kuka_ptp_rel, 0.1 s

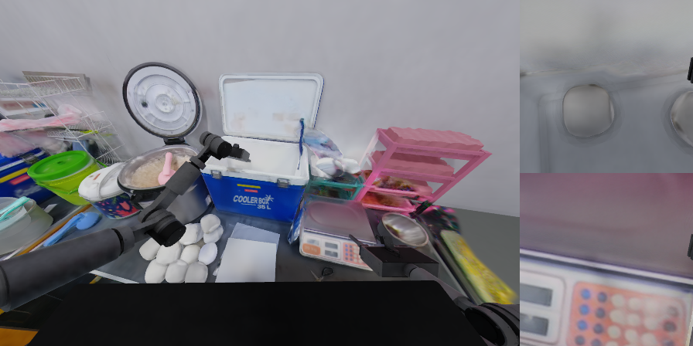R joints 66 -70 -68 -138 28 64 3, 407 -409 193, 81 -2 -59, -3 -100 0, 92. L joints -143 -109 120 -62 -2 73 -16, 793 95 299, 65 -26 -71, -37 -93 0, 92. Torso joints 666. Base. Camera 139 -2 746, 77 -1 -64, -1 -100 0

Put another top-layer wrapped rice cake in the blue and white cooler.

L: GRIP(92.0)
